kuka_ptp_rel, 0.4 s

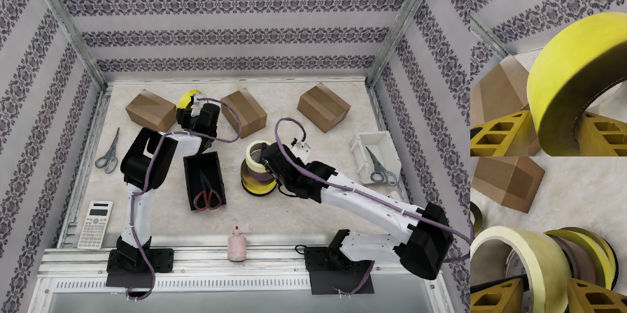R joints 50 68 51 -34 25 80, 257 -112 176, 69 15 -71, -42 -72 -55, 30. L joints -25 125 73 21 -56 3, 518 192 100, 81 52 -28, 35 -80 -48, 32. Camera -169 3 961, 49 1 -87, -1 -100 -1

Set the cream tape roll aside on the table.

R: GRIP(31.0)
L: PTP_REL {A1 0.03, A2 0.06, A3 -0.02, A4 0.11, A5 -0.04, A6 -0.03}
L: GRIP(0.0)
